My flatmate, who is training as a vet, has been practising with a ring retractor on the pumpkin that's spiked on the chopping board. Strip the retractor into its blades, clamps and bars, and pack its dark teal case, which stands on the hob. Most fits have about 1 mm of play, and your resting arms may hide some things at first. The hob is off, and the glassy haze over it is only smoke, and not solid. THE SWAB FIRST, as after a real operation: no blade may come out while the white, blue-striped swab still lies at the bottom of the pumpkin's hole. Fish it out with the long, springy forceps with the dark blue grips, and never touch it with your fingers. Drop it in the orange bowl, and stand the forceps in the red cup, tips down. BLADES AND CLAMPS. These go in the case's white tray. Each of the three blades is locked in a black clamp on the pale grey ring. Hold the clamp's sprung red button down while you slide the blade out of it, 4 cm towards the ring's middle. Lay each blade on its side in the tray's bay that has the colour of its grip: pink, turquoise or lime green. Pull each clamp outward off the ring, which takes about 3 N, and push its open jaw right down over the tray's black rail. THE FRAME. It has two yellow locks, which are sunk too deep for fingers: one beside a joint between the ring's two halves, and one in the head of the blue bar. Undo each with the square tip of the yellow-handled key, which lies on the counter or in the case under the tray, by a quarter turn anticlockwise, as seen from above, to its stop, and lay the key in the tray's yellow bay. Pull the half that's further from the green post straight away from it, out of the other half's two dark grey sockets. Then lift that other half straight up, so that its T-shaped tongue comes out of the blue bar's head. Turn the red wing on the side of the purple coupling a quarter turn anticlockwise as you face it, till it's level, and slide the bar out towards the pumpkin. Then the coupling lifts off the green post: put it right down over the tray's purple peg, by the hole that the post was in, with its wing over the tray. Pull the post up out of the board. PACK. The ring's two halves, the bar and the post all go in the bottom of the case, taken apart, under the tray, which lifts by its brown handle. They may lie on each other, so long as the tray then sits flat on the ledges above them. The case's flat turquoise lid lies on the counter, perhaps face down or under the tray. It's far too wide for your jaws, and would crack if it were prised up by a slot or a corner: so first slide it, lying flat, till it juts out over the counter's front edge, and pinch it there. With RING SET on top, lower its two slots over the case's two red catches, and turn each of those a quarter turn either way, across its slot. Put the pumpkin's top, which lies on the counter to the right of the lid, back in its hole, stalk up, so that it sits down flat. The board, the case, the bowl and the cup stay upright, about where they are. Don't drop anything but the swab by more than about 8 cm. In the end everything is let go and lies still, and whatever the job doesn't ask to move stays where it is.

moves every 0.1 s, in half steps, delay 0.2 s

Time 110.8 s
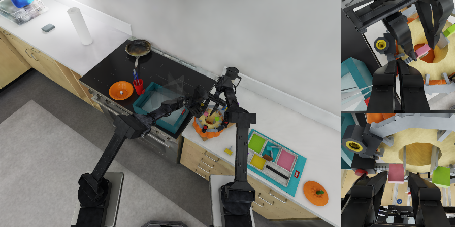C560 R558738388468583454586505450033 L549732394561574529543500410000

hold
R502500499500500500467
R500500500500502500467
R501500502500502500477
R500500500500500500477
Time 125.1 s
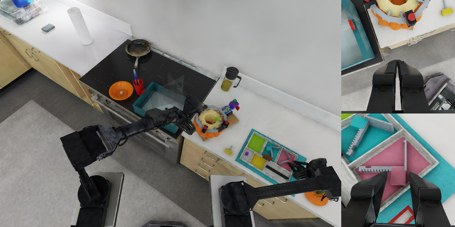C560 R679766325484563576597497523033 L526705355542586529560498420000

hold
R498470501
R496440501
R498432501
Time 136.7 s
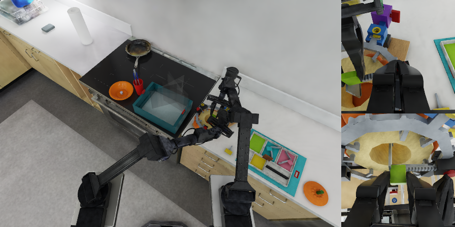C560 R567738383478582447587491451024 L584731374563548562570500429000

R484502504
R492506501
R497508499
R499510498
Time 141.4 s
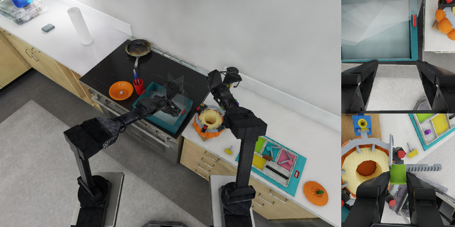C560 R577709381544587477536459416024 L502710382522587545584507446061

R535500485512504476490 L424450518499490492505
R527498486508502482490 L441456518502490493500
R530502484509500479490 L444458517501490491509
R535506485510500477490 L438458517501490491509
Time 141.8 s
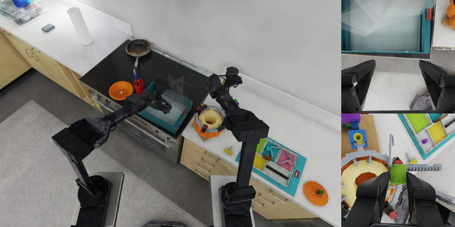C560 R581709379553583482529462412024 L490707383521588542586504450070

R540508482513502473490 L424452520500488489505
R533504485510500481490 L441458520502488493500
R545514478512500476490 L471466513504492494500
R562524472516500470490 L497474508507498495500
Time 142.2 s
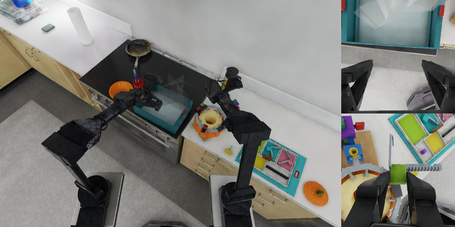C560 R586710377562577486523466409024 L479704385521589540589499454078

R551520476512498476490 L503474507507500495500
R555524477509498479490 L504472509507502495500
R567532473511498479490 L504472509507500497500
R575540467512498476490 L502472510507500497500
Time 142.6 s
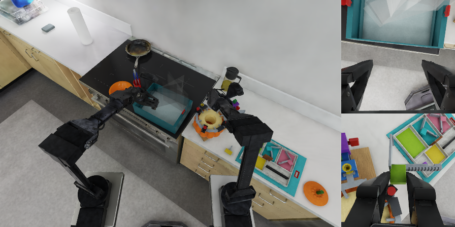C560 R592714374572569493518472406024 L476703385521589540590498456078

R579544466509498479490 L502478510507500497500
R575548465507498485490 L504484509
R574556463506498487490 L503490507
R551544470501500491490 L500494504
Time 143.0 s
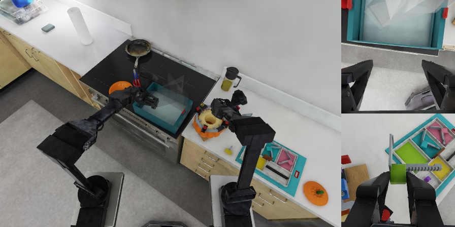C560 R603719370579561500515480403024 L477701386522588542590498455078

R551546470500500494490 L500494504
R554554469501500497490 L499496503
R565564462501502497490
R549548466
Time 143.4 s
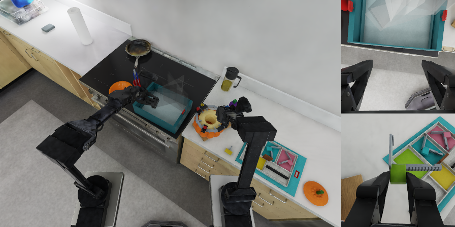C560 R610725368582558503514485402024 L477700386523588542590498455078

R547550467498502501490
R549560464501502502490
R559570458501504504490
R546550463
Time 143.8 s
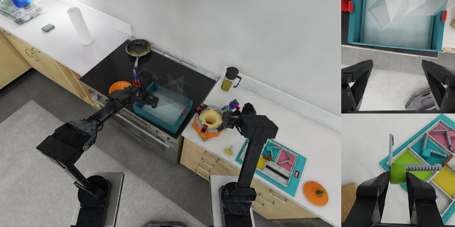C560 R619734365581558505513490401024 L477700386523587543590498456078

R540554465497506503490
R538560466500506504490
R542562465500506506490
R541554467500506506490
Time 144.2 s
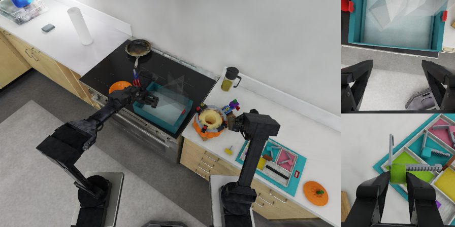C560 R627743362580560505510495401024 L477700386523587543590499456078

R528548472
R517544478
R513538482496502501490
R511532485
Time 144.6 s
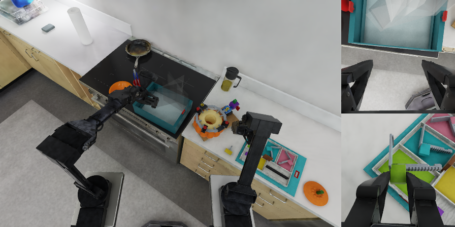C560 R632751358578562504507497400024 L477700386523587543590499456078

R511526485
R510524486
R510524486
R511522485498502501490
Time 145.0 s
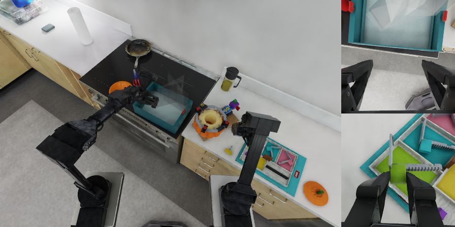C560 R633755358578563504506498400024 L477700386523587543590499456078

R511522483
R510516486
R508510486
R507506485
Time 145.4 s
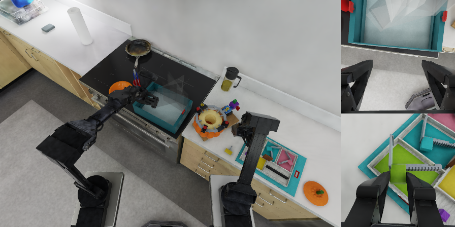C560 R634758358577563504506499400024 L477700386523587543590499456078

R507506485
R507506485
R507506485
R504506488
R502504489
R499502492
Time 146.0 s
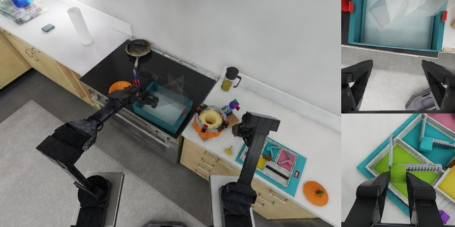C560 R634759357577563503506498400024 L477700386523587543590499456078

R500502494
R500502494
R500502496
hold
hold
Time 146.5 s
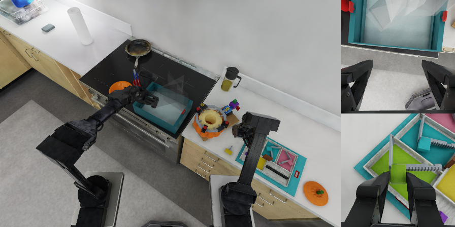C560 R635759357578563503506497400024 L477700386523587543590499456078

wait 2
R500510500
R500520500
R501522502
R503512507
R503510514
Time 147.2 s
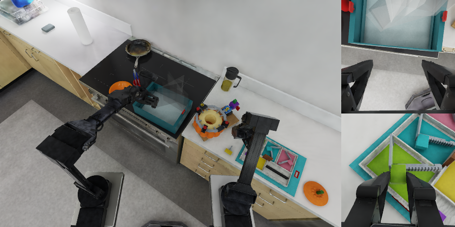C560 R634761355577563502506496400024 L477700386523587543590499456078

R505510513
R503512514506500498490
R503512514
R503510514
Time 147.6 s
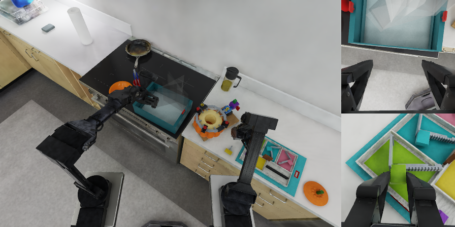C560 R634764355577563502506496400024 L477700386523587543590499456078

R503504514
R503500514
R502496512
R502496510
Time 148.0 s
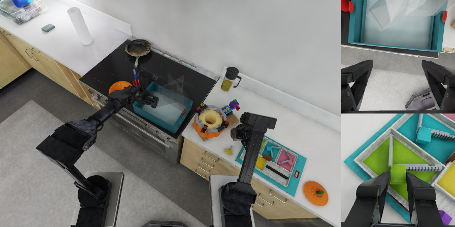C560 R635766355578563502506496400024 L477700386523587543590499456078

R502496510
R502496510
R501498508
R500498506
R500498506
hold
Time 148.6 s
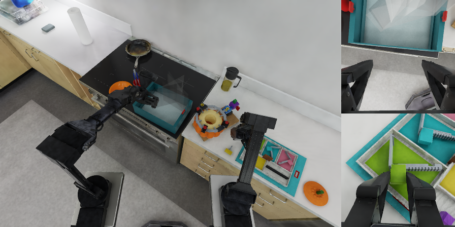C560 R635766356578563503505497400024 L477700386523587543590499456078

hold
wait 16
R501500497499500498514
R500500500499498498510
R499500498498498501507
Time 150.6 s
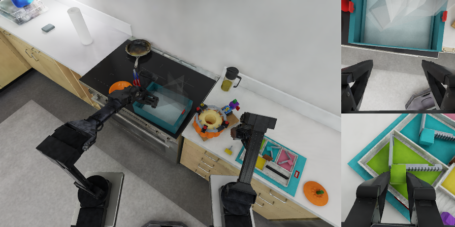C560 R635766357578562503505498400024 L477700386523587543590499456078

hold
hold
hold
R500470500
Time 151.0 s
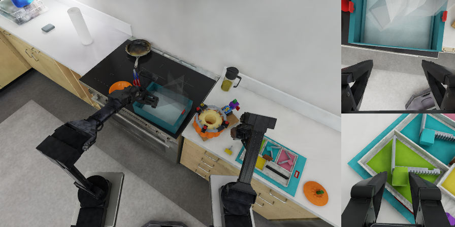C560 R635766357578562503506498400033 L477700386523587543590499456078

R500440500
R486404508494492496500
R470386511487486494500
R450388521479476491500
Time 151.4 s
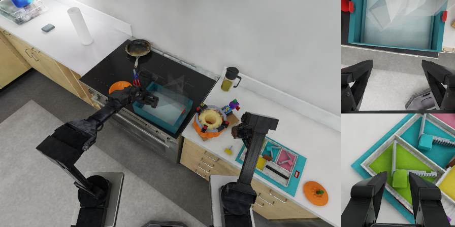C560 R635760357578562503507496400033 L477700386523587543590499456078

R437400526475472490500
R433410527470470490500
R432414528469470492500
R432420528469470492500
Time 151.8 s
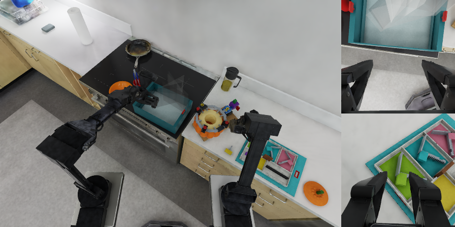C560 R627742361581559506522481404033 L477700386523587543590499456078

R432422528470472494500
R429428533471472496500
R429430540471472498500
R429438540473474502500
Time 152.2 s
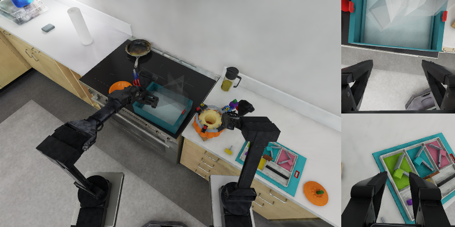C560 R616730365581557509537461415033 L477700386523587543590499456078

R429440540474474504500
R429448540472474506500
R429454540471474507500
R431460539471474509500
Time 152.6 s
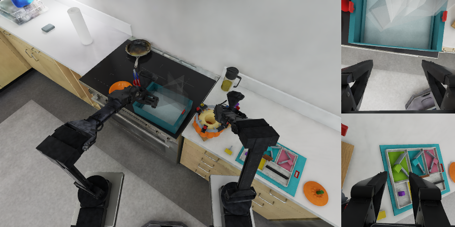C560 R603720371579560511552443437033 L477700386523587543590499456078

R433464538473474508500
R433470538474474510500
R435478538473474513500
R436486535471474513504
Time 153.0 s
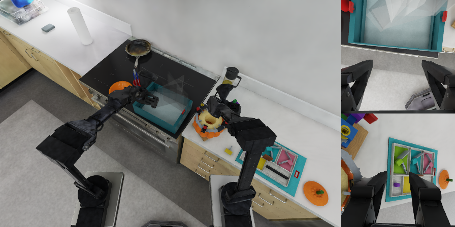C560 R591715377574566510564434461033 L477700386523587543590499456078

R438492534471474513500
R438498534472474515500
R440500534473472514500
R441502531474472516500
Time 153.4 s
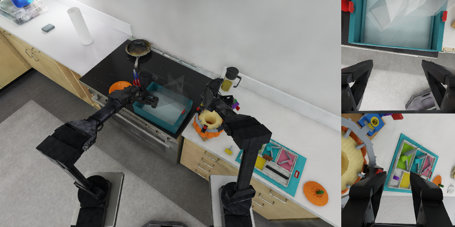C560 R581713381568573508574434488036 L477700386523587543590499456078

R441504531474472516500
R442506533475472518500
R442510533475470518500
R443514530477470517500
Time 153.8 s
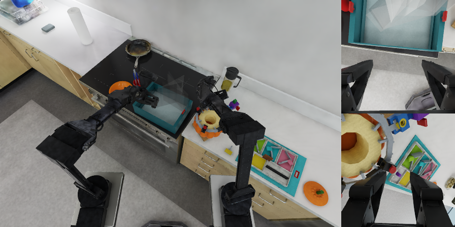C560 R572715385559580504579441514036 L477700386523587543590499456078

R445516530477470517500
R443518530477468519500
R443518530478468521500
R445520530480468520500
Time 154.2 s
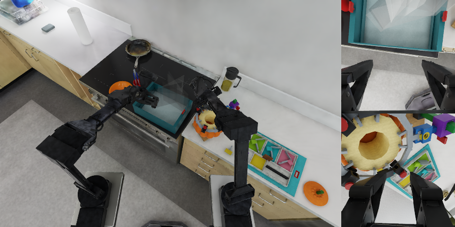C560 R563719389550586499580454540036 L477700386523587543590499456078

R445524530480468520500
R445524530483468522500
R444526528483468523500
R446526527485468523500
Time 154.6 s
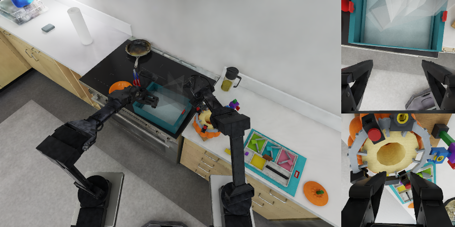C560 R555723392542591494574469559036 L477700386523587543590499456078

R454522524488472519500
R459518522491478516500
R472506517498486511500
R476504516499488509500
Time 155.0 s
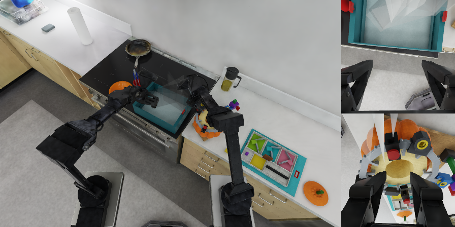C560 R547729394531594489563488577036 L477700386523587543590499456078

R477502517500488511500
R476504516499488509500
R476502516499490509500
R478504515499490509500
